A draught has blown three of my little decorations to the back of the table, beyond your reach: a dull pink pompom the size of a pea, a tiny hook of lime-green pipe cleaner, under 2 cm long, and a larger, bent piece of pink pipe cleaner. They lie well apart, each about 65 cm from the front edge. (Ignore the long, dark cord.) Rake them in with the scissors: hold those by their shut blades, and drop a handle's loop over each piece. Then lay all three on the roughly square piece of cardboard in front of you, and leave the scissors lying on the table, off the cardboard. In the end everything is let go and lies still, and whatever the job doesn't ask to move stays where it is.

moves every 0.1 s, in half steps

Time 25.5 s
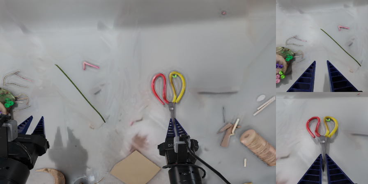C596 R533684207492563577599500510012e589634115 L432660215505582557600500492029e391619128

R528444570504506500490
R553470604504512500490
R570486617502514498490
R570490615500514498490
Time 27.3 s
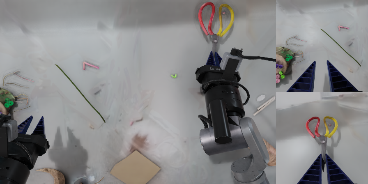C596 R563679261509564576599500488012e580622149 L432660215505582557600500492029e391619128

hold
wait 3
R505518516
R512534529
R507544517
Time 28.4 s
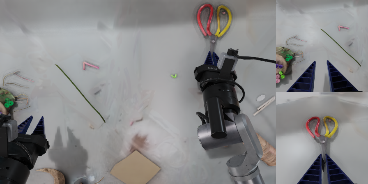C596 R564686259509564576599500488012e579624147 L432660215505582557600500492029e391619128

R489504419
R485504411
R485504409
R485504411
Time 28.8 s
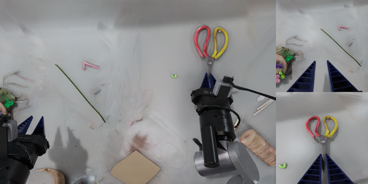C596 R562687241510564576599500487012e586630133 L432660215505582557600500492029e391619128

R487504411e514524427
R485504409e510522425
R485504409
R485504411
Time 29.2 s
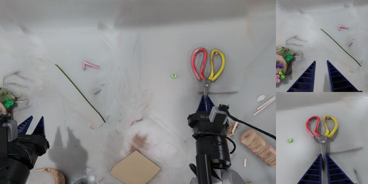C596 R560687223510564576599500487012e589633118 L432660215505582557600500492029e391619128

R487504411
R488506425
R489504441
R493504468
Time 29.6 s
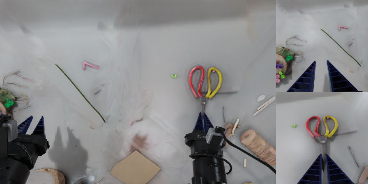C596 R558687210509564576599500488012e591634107 L432660215505582557600500492029e391619128

R497504488
R500504496
R500504496
R500504498
R500504498
R500502498
R500502498
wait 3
R503472508
R507442517
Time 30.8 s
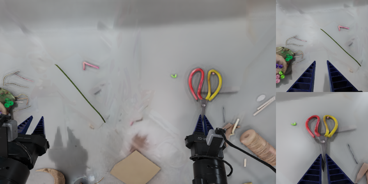C596 R558685209509566575599500488012e592633108 L432660215505582557600500492029e391619128

R543450555510504497490
R573478580514508497490
R595502581512512497490
R595502583514512497490
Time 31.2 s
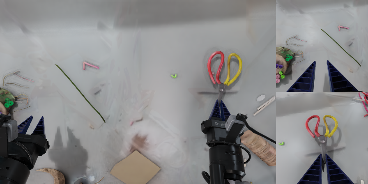C596 R572682224514559579598500482012e594630114 L432660215505582557600500492029e391619128

R595508581514512497490
R591508581514510497490
R563524553508508497490
R535538529504506498490e471518512
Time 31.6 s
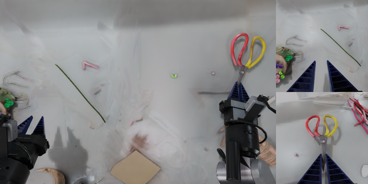C596 R587686237520553582597500476012e593630119 L432660215505582557600500492029e391619128

R511540511e472520504
R506534505
R500516504
R498502504
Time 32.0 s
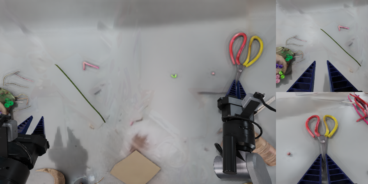C596 R589692237521553582597499475012e589633120 L432660215505582557600500492029e391619128

hold
hold
R498500500502500502516
R498500500502500502516
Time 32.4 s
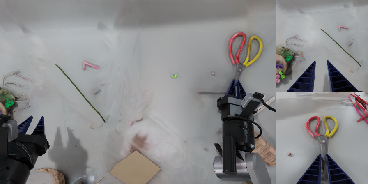C596 R588692238521552583597500476020e589633120 L432660215505582557600500492029e391619128

R500500500500500500512
hold
hold
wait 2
R500468500
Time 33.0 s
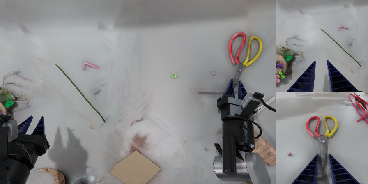C596 R588691237521553582597500475027e590632121 L432660215505582557600500492029e391619128

R498436502496498500500
R473442512478494504500
R452464522460490507500
R442478527454488508500
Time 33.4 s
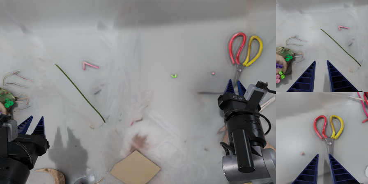C596 R582684239514571569598500480027e594624132 L432660215505582557600500492029e391619128

R450492526452492508500
R450502524452492508500
R450504522452492508500
R461502517460494507500
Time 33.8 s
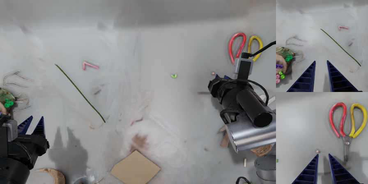C596 R571685242505591540599500487027e583614154 L432660215505582557600500492029e391619128

R473500514470496504500
R489502507484500501500
R496498502
hold
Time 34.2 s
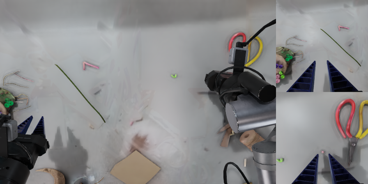C596 R568685244504595531599500488027e575608162 L432660215505582557600500492029e391619128

hold
hold
R500516500
R498532498
R498538494
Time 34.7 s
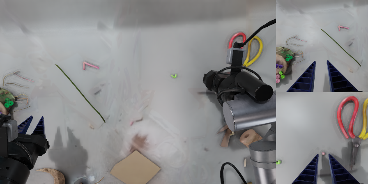C596 R568689244504595531599500488027e574609162 L432660215505582557600500492029e391619128

R500536496
R502520498
R502506498
hold
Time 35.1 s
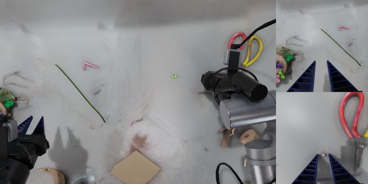C596 R568692243504595531599500488027e572610162 L432660215505582557600500492029e391619128

hold
R500500500500500500473
R500500500500500500473
R500500500500500500487
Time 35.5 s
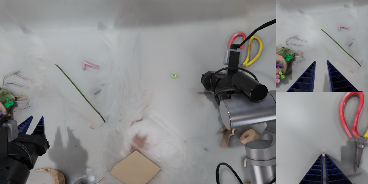C596 R568692243504595531599500488008e573610162 L432660215505582557600500492029e391619128

R500500500500500500493
R500500500500500500493
R500500500500500500493
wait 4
R500466500
R500432500
R480422480502488500493
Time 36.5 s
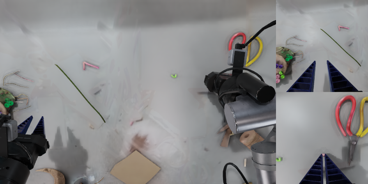C596 R568684242504595530599500489007e576609160 L432660215505582557600500492029e391619128

R460428451502478500493
R439464421502468500493
R428490404502460502493
R423504390500458502493
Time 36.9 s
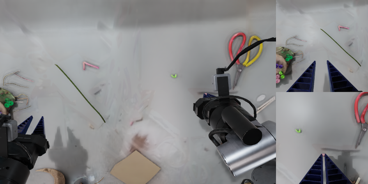C596 R555677225496595531599500513007e587614151 L432660215505582557600500492029e391619128

R427502394500460500493
R425502392500458500493
R425502392500458500493
R425502390500460500493
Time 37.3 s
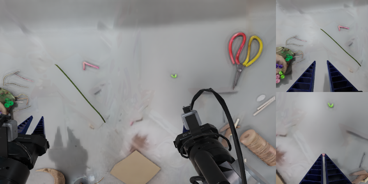C596 R540678202487595529591500541007e592619142 L432660215505582557600500492029e391619128

R427502392500460500493
R427502392500458500493e511500487
R427502392500458500493e506498496
R427502390500458500493
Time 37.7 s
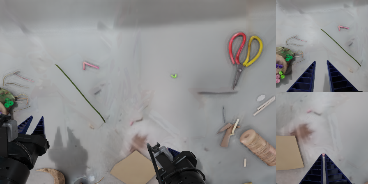C596 R524678180480595524575500566007e592621139 L432660215505582557600500492029e391619128

R425502390500460500493
R427504390498460500493
R429504393498460500493e467512519
R452524430500474502493e483502515
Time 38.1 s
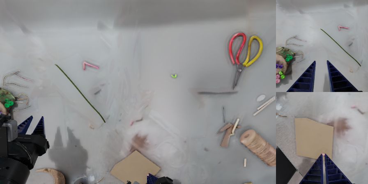C596 R510680159474595517555500584007e587625140 L432660215505582557600500492029e391619128

R475542464500486502493
R497548484500494498493
R499544492
R502526496
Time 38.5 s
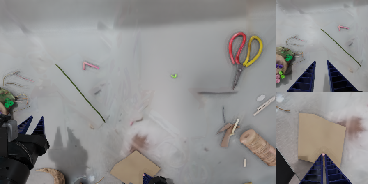C596 R508688156473595517551500586007e587626138 L432660215505582557600500492029e391619128

R502508498
hold
hold
R500500500500500500523
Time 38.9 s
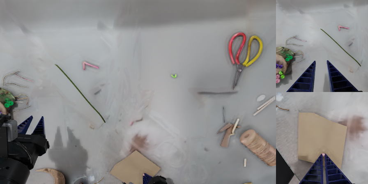C596 R508689156473595516551500586010e587626138 L432660215505582557600500492029e391619128

R500500500500500500523
R500500500500500500516
hold
hold
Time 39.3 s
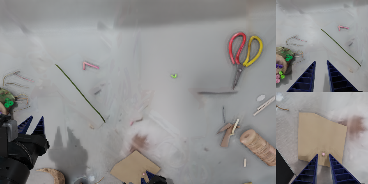C596 R508689156473595516551500586029e587626139 L432660215505582557600500492029e391619128

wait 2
R502466502
R502432504
R511444559502514502500
R525472604502528502500e513462533
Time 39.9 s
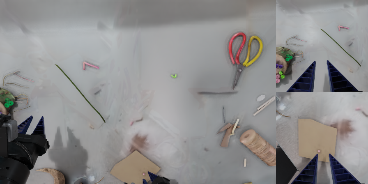C596 R510680162474595517557501582029e587622143 L432660215505582557600500492029e391619128

R539496627502536498500e515462531
R539504629502534500500
R541508629502534500500
R541510629500534498500
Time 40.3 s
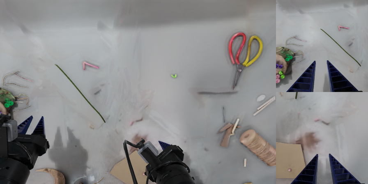C596 R518681189480595523575500566029e588617148 L432660215505582557600500492029e391619128

R537510627500534500500
R539508627500536500500
R538510625500536500500
R539508627500534500500
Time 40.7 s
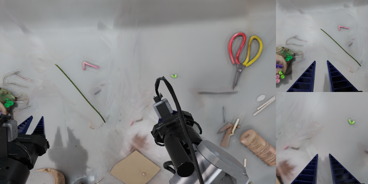C596 R526683216486595528589500545029e580614155 L432660215505582557600500492029e391619128

R540508625500534500500
R538508625500536500500e427482544
R532508600500528500500e429480538
R524508576500522500500
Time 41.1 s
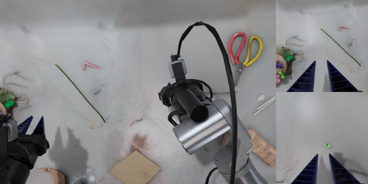C596 R533685239492595531597500525029e568610163 L432660215505582557600500492029e391619128

R515504539500512500500
R503500510
hold
hold
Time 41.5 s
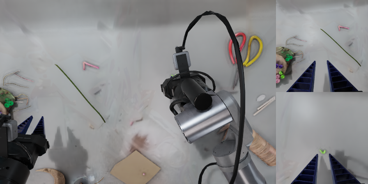C596 R535685242493595531598500521029e564608165 L432660215505582557600500492029e391619128

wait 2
R498516498
R500532498
R504540496
R504536496
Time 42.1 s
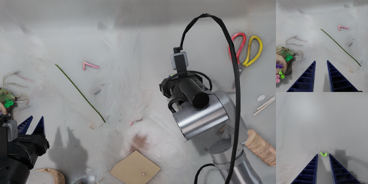C596 R534690242493595531598501521029e563610165 L432660215505582557600500492029e391619128

R504522496
R504508496
hold
hold
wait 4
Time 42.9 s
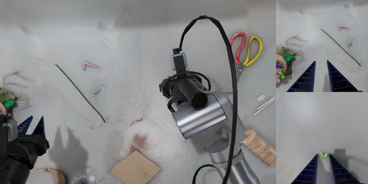C596 R534692241493595531598500521029e562610164 L432660215505582557600500492029e391619128

R502500500500500500471
R500500500500500500471
R500500500500500500483
R500500500500500500483
R500500500500500500483
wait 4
R500464500
